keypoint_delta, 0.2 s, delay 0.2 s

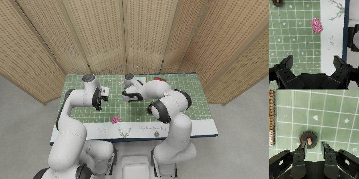R -31 1166 588, 2 100 0, 12 0 -99, 31. L -247 943 417, 0 100 -2, -1 -2 -100, 85. Camera 1261, 0 87 49, 100 0 0

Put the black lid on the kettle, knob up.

R496545513493500504499499495
